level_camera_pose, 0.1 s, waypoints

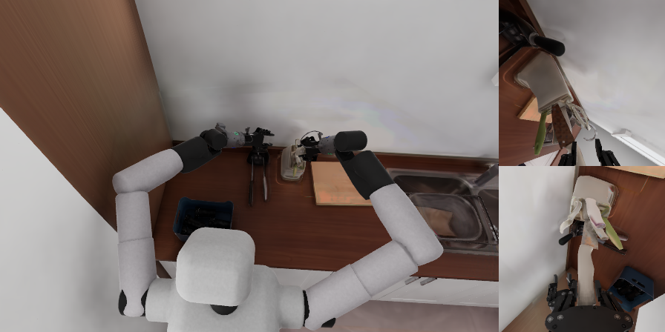R 219 869 667, -39 80 46, 10 54 -84, 29. L 107 911 753, 83 42 37, 16 -82 56, 31. Camera 1257, 2 83 56, 100 -3 0
R555717417461580546510554416029 L527728438583542537516418556031

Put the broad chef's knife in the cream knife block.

R555719418461580546510553416000 L527728438583542537516419556031
